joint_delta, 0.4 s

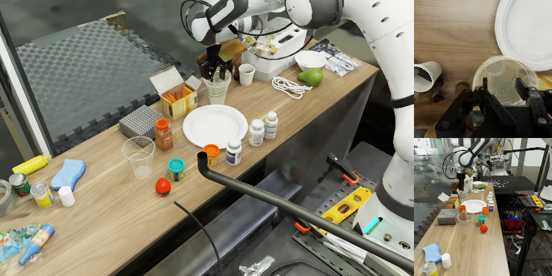R joints -1 50 -8 -86 8 135 -14, 707 -95 99, 0 0 -100, -1 100 0, 48. Camera -88 680 912, 52 -48 -70, -68 -73 0

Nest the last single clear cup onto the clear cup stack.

R519415491472488442517499
